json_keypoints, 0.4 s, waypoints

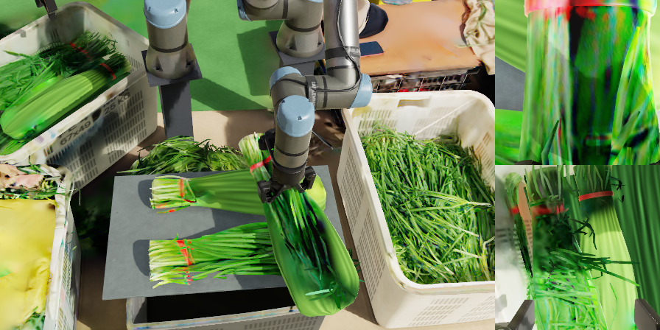R -254 -554 487, 0 1 -100, 92 39 0, 87. L 585 -35 423, -1 1 -100, -9 100 1, 66. Camera 1280 -354 1481, -61 19 -77, 27 96 3
{"right": {"points": [-254.4, -554.4, 606.5, -303.6, -574.8, 486.4, -205.3, -532.7, 486.6]}, "left": {"points": [586.5, -35.5, 543.5, 581.4, 8.0, 423.7, 589.1, -77.8, 423.2]}}

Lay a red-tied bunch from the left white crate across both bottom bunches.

{"right": {"points": [-254.8, -554.7, 607.5, -303.8, -575.2, 487.3, -205.5, -532.4, 487.7]}, "left": {"points": [569.9, -86.8, 507.4, 569.8, -62.2, 387.6, 560.1, -108.4, 387.4]}}
